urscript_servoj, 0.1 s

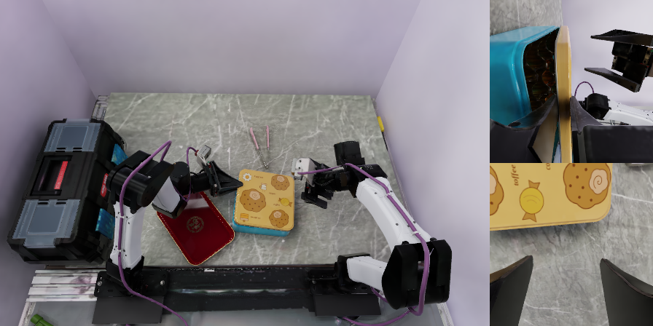R joints 7 69 47 -44 -33 -68, 250 -210 126, 28 59 -76, 96 -20 20, 70. L joints -26 122 33 82 45 -79, 287 3 90, 32 -95 -7, -7 -10 99, 14. Camera -172 13 979, 52 -3 -86, -1 -100 3
servoj([0.1140, 1.2034, 0.8216, -0.7696, -0.5830, -1.1933]) # right
rq_move(56) # right
servoj([-0.4516, 2.1299, 0.5761, 1.4339, 0.7932, -1.3847]) # left
rq_move(215) # left

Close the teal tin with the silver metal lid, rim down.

servoj([0.0974, 1.2565, 0.7919, -0.8251, -0.6753, -1.2328]) # right
rq_move(254) # left
